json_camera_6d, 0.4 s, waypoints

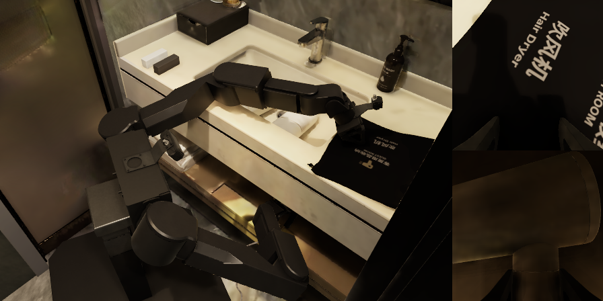R 247 242 1407, 51 18 84, 67 53 -51, 34. L 394 -43 1085, 63 58 52, -9 71 -70, 46. Base. Camera 760, 0 -70 -71
{"right": {"position": [0.247, 0.242, 1.407], "rotation": [0.539, -0.829, -0.150, 0.673, 0.531, -0.515], "gripper": 0.034}, "left": {"position": [0.394, -0.043, 1.085], "rotation": [0.773, -0.392, -0.498, -0.086, 0.713, -0.695], "gripper": 0.046}, "base": [0.000, 0.000, 0.000]}

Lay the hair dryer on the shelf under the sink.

{"right": {"position": [0.246, 0.238, 1.407], "rotation": [0.536, -0.830, -0.156, 0.675, 0.532, -0.510], "gripper": 0.070}, "left": {"position": [0.393, -0.039, 1.088], "rotation": [0.783, -0.381, -0.492, -0.089, 0.714, -0.694], "gripper": 0.046}, "base": [0.000, 0.000, 0.000]}
